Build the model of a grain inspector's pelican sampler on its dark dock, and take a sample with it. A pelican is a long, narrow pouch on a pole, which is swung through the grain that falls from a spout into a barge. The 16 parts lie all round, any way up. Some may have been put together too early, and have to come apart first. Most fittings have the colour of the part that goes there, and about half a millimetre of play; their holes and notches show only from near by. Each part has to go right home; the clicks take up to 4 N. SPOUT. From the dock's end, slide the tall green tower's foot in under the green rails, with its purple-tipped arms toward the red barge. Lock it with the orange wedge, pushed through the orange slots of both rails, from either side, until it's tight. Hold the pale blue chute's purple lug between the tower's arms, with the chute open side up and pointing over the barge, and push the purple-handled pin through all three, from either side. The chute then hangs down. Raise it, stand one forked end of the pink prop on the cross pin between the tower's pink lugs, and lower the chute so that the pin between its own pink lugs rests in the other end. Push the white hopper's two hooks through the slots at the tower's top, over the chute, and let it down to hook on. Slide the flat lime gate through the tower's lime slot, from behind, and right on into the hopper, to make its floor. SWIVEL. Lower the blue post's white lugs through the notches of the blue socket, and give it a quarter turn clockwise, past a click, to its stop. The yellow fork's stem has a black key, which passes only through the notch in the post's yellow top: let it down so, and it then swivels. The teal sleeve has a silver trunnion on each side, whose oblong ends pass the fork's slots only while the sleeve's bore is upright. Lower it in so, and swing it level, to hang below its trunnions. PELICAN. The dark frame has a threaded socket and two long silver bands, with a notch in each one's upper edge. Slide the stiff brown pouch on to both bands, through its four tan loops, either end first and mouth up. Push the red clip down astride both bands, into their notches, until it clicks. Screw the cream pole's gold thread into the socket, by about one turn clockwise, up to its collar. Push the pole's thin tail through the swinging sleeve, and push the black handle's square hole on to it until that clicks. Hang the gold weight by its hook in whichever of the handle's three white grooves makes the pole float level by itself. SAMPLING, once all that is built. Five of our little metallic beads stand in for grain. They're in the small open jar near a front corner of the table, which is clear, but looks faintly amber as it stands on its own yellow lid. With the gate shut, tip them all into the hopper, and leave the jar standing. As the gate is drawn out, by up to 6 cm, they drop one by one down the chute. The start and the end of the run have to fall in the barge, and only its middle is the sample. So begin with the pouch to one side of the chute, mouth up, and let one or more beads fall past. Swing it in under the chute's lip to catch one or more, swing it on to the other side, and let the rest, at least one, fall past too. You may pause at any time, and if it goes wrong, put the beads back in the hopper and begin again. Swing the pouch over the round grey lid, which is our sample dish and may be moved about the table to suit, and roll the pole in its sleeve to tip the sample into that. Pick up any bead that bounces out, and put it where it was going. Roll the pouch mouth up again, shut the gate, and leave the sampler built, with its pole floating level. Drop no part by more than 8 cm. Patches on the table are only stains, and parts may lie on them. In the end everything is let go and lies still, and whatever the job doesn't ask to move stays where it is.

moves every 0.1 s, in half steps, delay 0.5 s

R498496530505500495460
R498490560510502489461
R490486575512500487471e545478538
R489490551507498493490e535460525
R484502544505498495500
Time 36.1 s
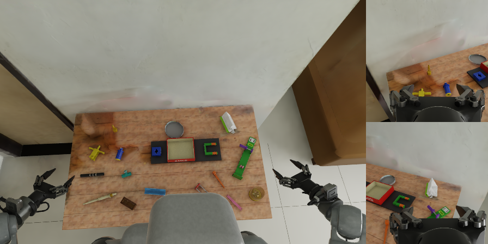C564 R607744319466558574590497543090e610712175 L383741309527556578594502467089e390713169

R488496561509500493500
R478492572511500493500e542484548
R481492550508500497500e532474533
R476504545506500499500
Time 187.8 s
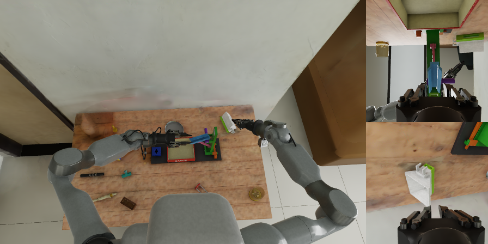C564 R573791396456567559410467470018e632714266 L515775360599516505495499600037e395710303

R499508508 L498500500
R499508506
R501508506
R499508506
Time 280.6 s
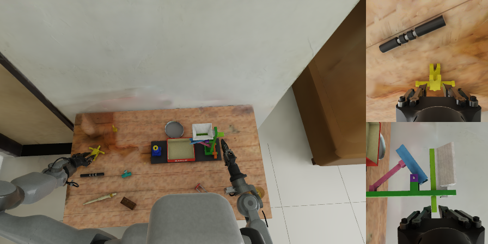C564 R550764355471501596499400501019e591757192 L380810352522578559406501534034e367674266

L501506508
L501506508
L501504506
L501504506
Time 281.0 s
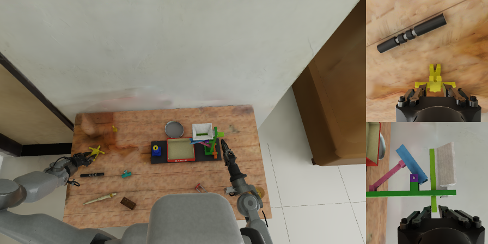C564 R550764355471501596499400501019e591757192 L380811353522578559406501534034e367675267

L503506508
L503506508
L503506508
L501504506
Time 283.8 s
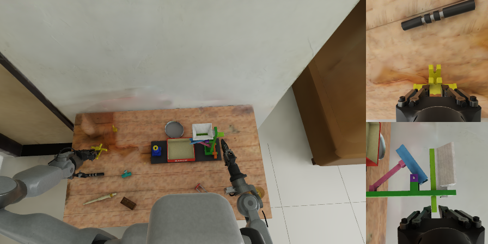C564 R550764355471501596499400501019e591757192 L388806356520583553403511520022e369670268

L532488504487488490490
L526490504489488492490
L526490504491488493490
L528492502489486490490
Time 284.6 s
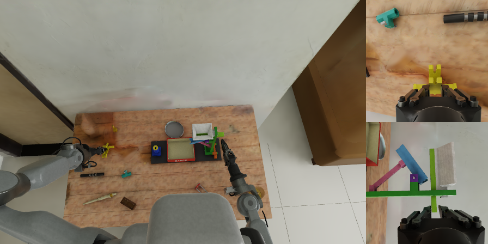C564 R550764355471501596499400501019e591757192 L398803356521588543403524498022e371667270

L530490502487486490490
L524492503489488492490
L524492503491490493490
L524494501489488492490
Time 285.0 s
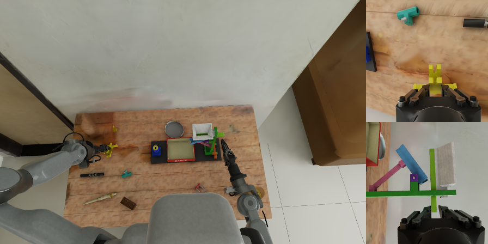C564 R550764355471501596499400501019e591757192 L404801356523590537406530486022e372666272

L528492502487486492490
L524492503491488493490
L522492503491488493490e501504506
L524492501487486492490
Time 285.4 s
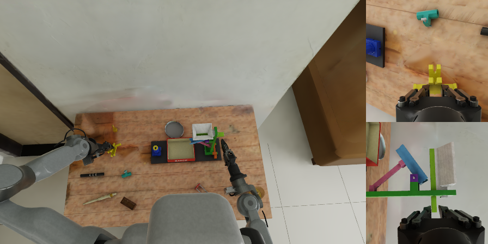C564 R550764355471501596499400501019e591757192 L409800356526591532410535475022e374665274

L528490504487486490490
L524492505491490493490
L522494503491488493490
L526492502489486490490
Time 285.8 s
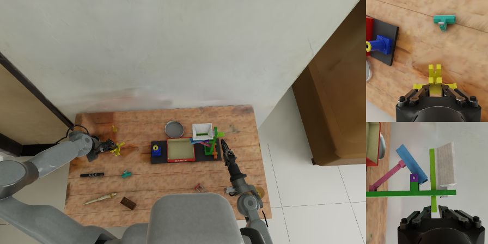C564 R550764355471501596499400501019e591757192 L415798356528592527415537463022e376664277

L526492504487486490490
L522492503489490492490
L522492505491490493490
L524492503489486492490
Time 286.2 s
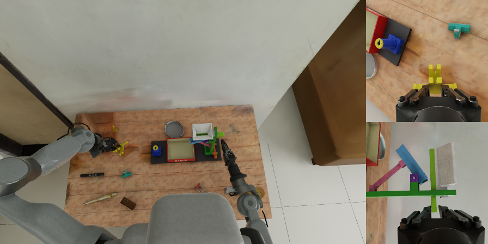C564 R550764355471501596499400501019e591757192 L420797356532592522421538452022e377664279

L526492502487486492490
L524492503491488493490
L522494503491488493490e501510506
L524494503489486490490
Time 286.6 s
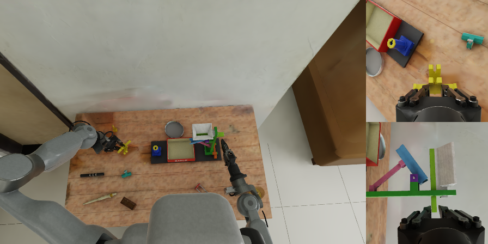C564 R550764355471501596499400501019e591757192 L425795356536592517429539442023e379664282

L527492506487486490490
L522492505489488492490
L524492505491488493490
L524492503489486492490
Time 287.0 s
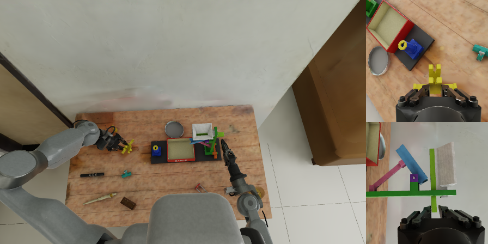C564 R550764355471501596499400501019e591757192 L431794356540591513437537432023e381664285

L526492502487486492490
L522492505491488493490e497512504
L520494505491488493490e496514501
L526492504489486490490
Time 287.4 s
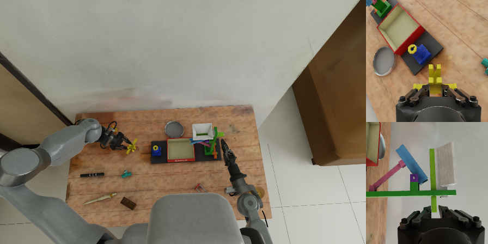C564 R550764355471501596499400501019e591757192 L436792356545589509446535423023e382665287

L526492504489484490490
L522494503491488493490
L522494503489488492490
L526492504487486492490
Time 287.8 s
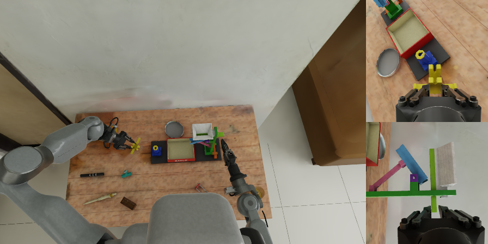C564 R550764355471501596499400501019e591757192 L442791356549587506456531416023e383666288

L526492504487486492490
L522494503491488493490
L522494505491488493490
L524494503489486492490
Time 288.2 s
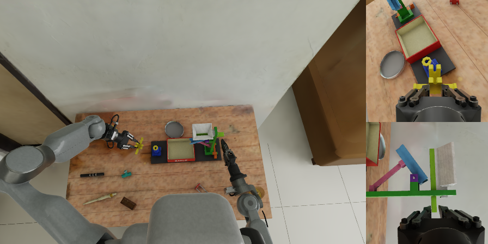C564 R550764355471501596499400501019e591757192 L447789356554584504467526410023e383668289

L524494503489486492490
L520494503491488493490
L512496502495494495490
L512496502495494495490
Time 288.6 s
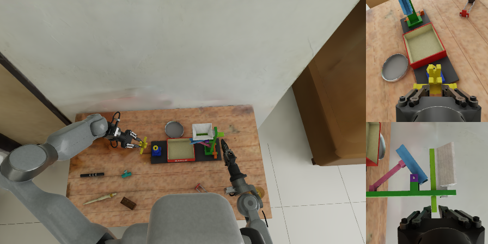C564 R550764355471501596499400501019e591757192 L452788356559581503477520405023e384669291

L514496504493492495490
L516496502493492495490
L514496504495492495490
L512496502495492495490
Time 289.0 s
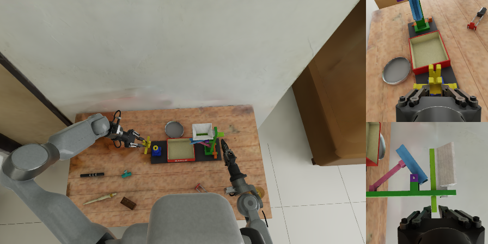C564 R550764355471501596499400501019e591757192 L457786356563578502486514402023e385670292

L510498501494494497490
L508498501496494497490
L508498501496494497490e494510497
L508500501496496497490
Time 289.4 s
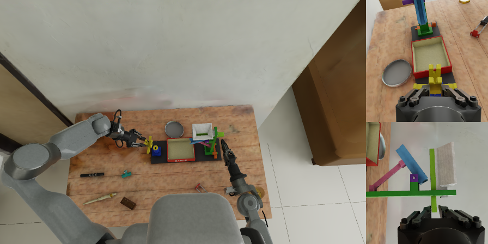C564 R550764355471501596499400501019e591757192 L460785356566575502492509401023e385671293

L508504501496496497490
L506506503496496497490
L508506503496496497490
L506506503496496497490
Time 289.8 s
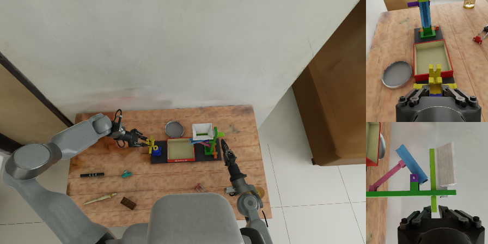C564 R550764355471501596499400501019e591757192 L462785357567574502496506400023e385672293

L506506501496496497490
L506506503496494497490
L508506503498496498490
L506504503498496498490
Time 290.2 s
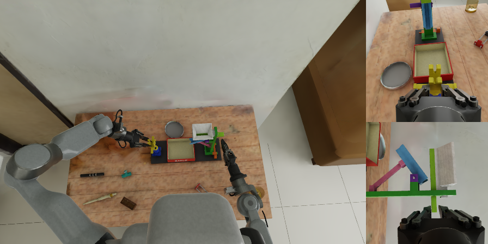C564 R550764355471501596499400501019e591757192 L464786356569573502499503400023e385674293

hold
hold
hold
hold
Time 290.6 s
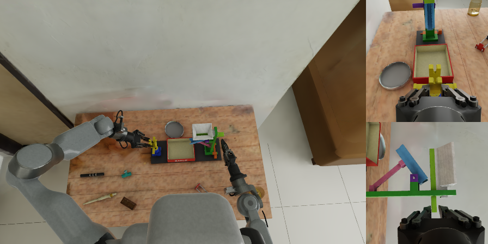C564 R550764355471501596499400501019e591757192 L465787356570571502502501400023e385675294

hold
hold
hold
L500504500
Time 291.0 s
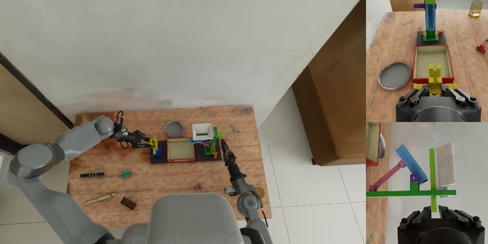C564 R550764355471501596499400501019e591757192 L466787356571571502503500400023e385676294

L500508500502500502490
L502508498
L503506496
L501506496
L499508496
L498508498
L500506498
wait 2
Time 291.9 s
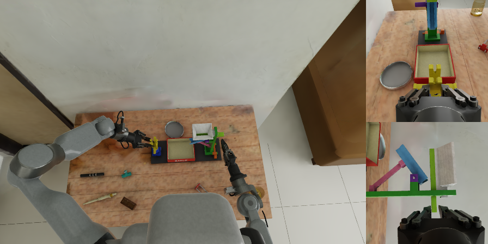C564 R550764355471501596499400501019e591757192 L466788357570571503504501400023e385676294

hold
L500506498
L500510498
L498512498
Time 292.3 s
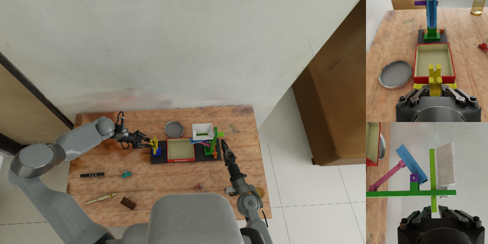C564 R550764355471501596499400501019e591757192 L466789357570571503504501400023e385677295

L498508500
L500508500
L500508500
L500510500
L500508500
L500508500
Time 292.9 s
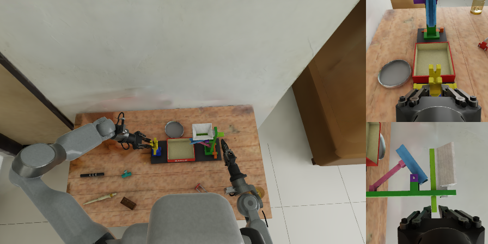C564 R550764355471501596499400501019e591757192 L466791357570571503504501400023e386677295

L500508500
L500510500
L500508500
L500508500
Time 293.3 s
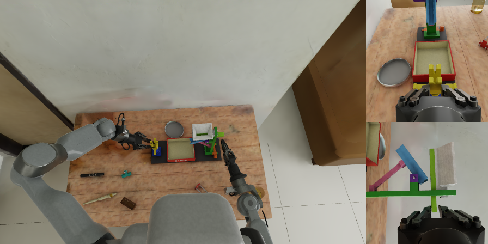C564 R550764355471501596499400501019e591757192 L466792357570571503504501400023e386678296

L500508500
L498510498
L498508500
L500504500
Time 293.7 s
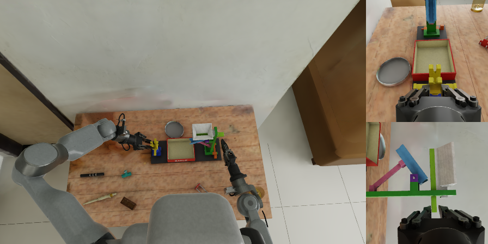C564 R550764355471501596499400501019e591757192 L466794357570571503504501400023e386679296

hold
hold
hold
L498502500498484500490
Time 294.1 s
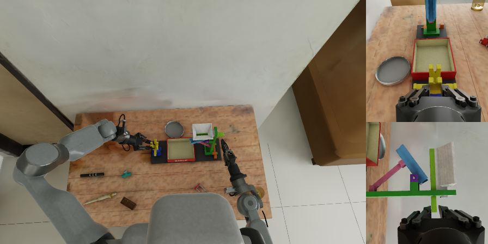C564 R550764355471501596499400501019e591757192 L466795356570571503504501400023e387680297

L498502500498468500490
L498502498500462500490
L499500496500464500490
L499502496500464500490
L501502496500464500490
L501502496500464500490
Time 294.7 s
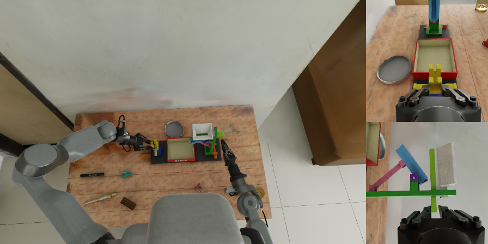C564 R550764355471501596499400501019e591757192 L467795357570571508511500401023e385680295

L501502496500464502490
L501502494500464502490
L501502494500464500490e481522477
L501502494500464500490e482526481
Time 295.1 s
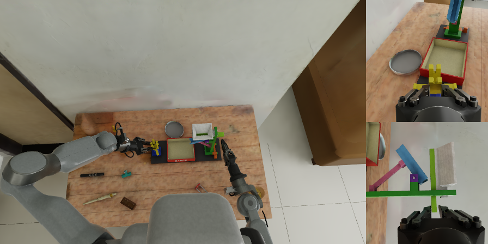C564 R550764355471501596499400501019e591757192 L467795357566571526537500407023e379679289

L501502494498464500490
L501502494498480500490
L501502494
hold
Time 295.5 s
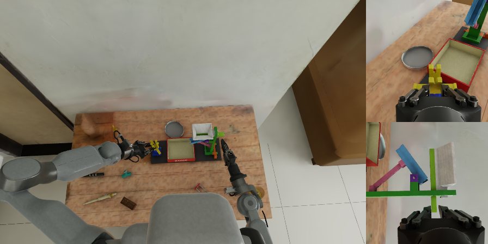C564 R550764355471501596499400501019e591757192 L467795357556571543560501420023e376681284

hold
L498500498500500500514
L498500498500500500508
L498500498500500500506
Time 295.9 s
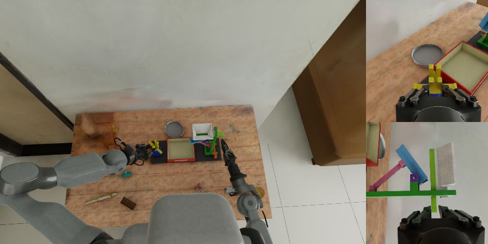C564 R550764355471501596499400501019e591757192 L467795357547571552574500433023e374684283

hold
hold
hold
hold
hold
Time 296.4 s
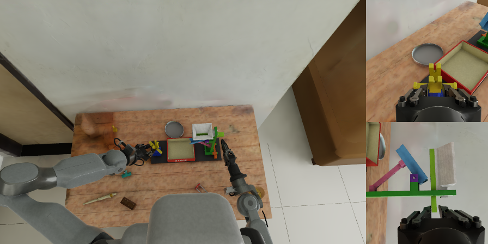C564 R550764355471501596499400501019e591757192 L466796356547571552574500433030e373684282

L491484491
L483470479
L472458468
L467452461498502498500
L473478474497504495500
L481506491497506494500
L478522497495506493500
L474526500493504493500
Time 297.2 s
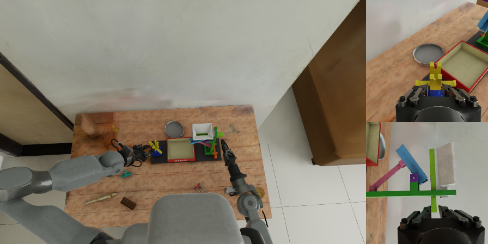C564 R550764355471501596499400501019e591757192 L463792353547571552574501433030e371683277

L476524501495504493500
L476524501495504493500
L474526498495504493500
L480518501
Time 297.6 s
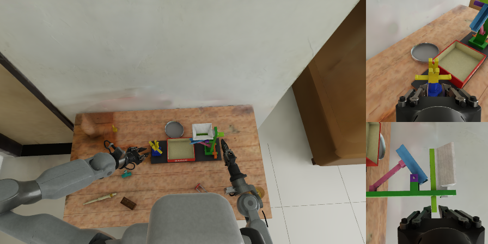C564 R550764355471501596499400501019e591757192 L459789349552570549571496430030e366682268

L480516497496504497500
L481514491497506495500
L471518492496506497500
L473520490496506497500
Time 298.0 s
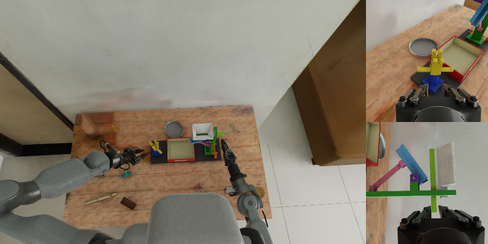C564 R550764355471501596499400501019e591757192 L455793348557569544568489427030e366683267

L473518494497506495500
L473518492497506495500
L471520492496506497500
L475518493496506497500
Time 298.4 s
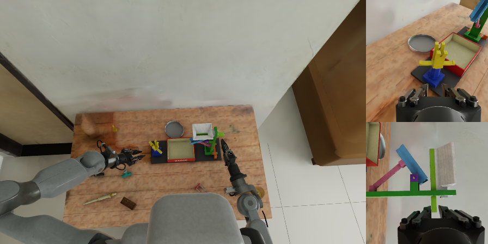C564 R550764355471501596499400501019e591757192 L452796347560569541565486426030e365684267

L473516490496506497500
L473512488496508497500
L472512486496508499500
L471512488498506500500e495510489
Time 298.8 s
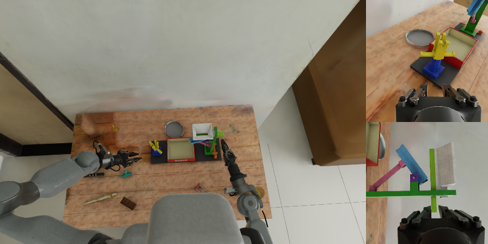C564 R550764355471501596499400501019e591757192 L448799345565568535561482423030e365685266

L474510486498506498500e495512489
L473508488498506498500
L473508490498508500500
L473510488496508499500
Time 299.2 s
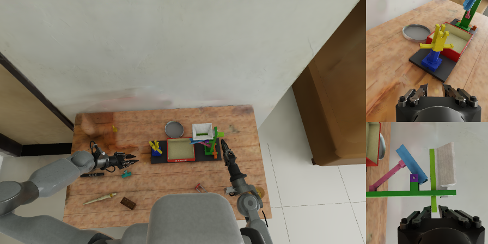C564 R550764355471501596499400501019e591757192 L443802342568567529555478420030e365686266

L474510486496506499500
L474508484498506500500
L474508482498508500500
L472508482498508500500
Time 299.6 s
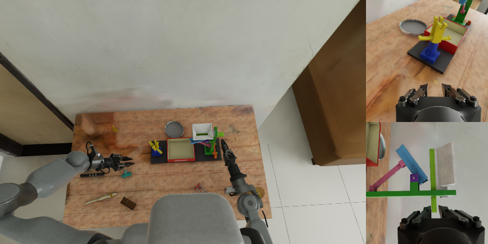C564 R550764355471501596499400501019e591757192 L438803339571567524551477417030e364688265

L474506484498506500500
L474506484496506499500
L474506484496508499500
L474508486498508502500
